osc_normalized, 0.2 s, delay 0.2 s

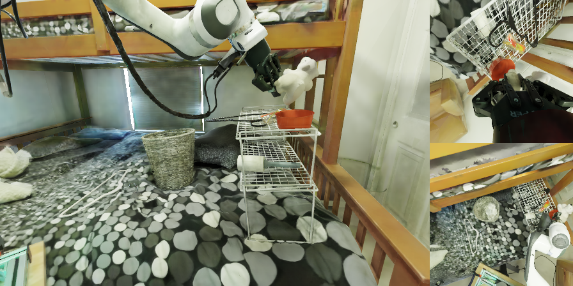R 782 -66 487, 61 -15 -78, 79 22 58, 34. Camera 224 -488 528, 57 77 -30, 80 -60 -1

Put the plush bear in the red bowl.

[-0.001, 0.003, -0.001, 0.000, 0.000, 0.000, 1.00]
